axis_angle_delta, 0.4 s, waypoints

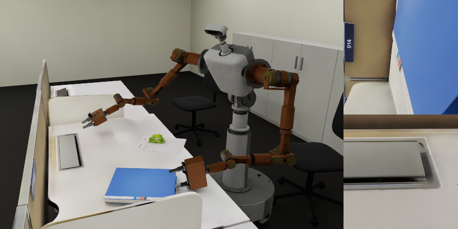R 908 -561 83, 88 -24 -40, -26 -96 0, 83. L 795 332 79, 89 -42 -19, -23 -3 -97, 83. Base. Camera 1508 1360 858, -53 -78 -34, -83 56 0

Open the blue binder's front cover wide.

right position: 0.0 0.0 0.0; gripper: 8.4
left position: -0.4 0.6 1.6; rotation: -0.97 0.04 0.24 11.1; gripper: 3.0
base: 0.0 0.0 0.0
